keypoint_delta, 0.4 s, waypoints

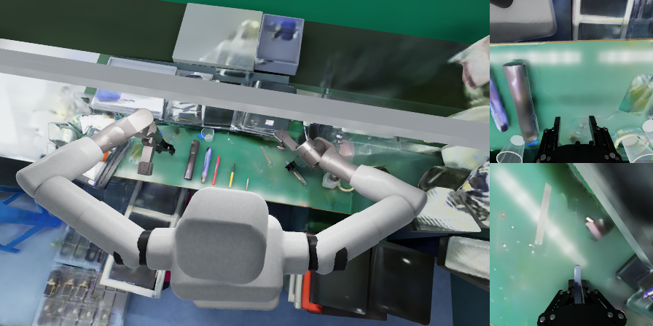R 205 1127 357, -10 99 12, 78 0 63, 12. L -330 1061 396, 0 100 -1, -99 0 16, 47. Camera 1139, 0 95 31, 100 0 0

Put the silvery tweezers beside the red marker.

R499471501509501508490501493 L500500500496500501504500499
